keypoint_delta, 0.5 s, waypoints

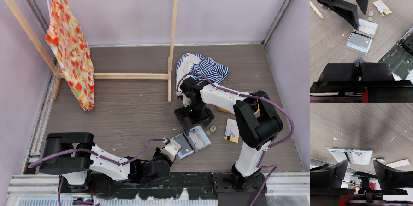R 152 922 398, -6 100 -4, 89 7 44, 87. L 42 917 275, 60 47 64, 73 -1 -68, 0. Camera 960, -2 87 50, 100 3 0

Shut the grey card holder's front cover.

R502512501494500497502502501 L500500500501499499501499499
